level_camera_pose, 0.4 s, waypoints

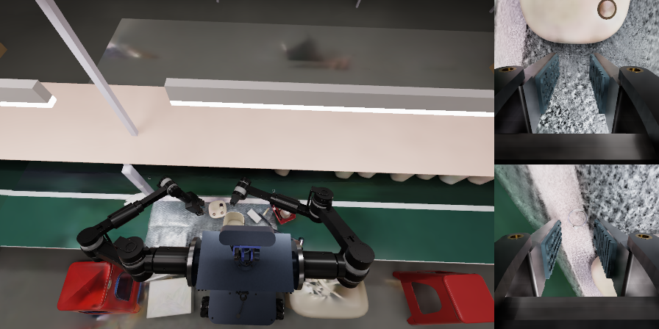R -66 1397 509, -23 97 7, -29 0 -96, 31. L -241 1377 438, 25 97 5, 18 0 -98, 29. Camera 1422, 2 88 48, 100 -2 0
R483849377477597507471500404031 L440844360525597505518500402029

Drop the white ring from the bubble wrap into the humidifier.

R484850377477597507471500404033 L440844360525597505518500402030
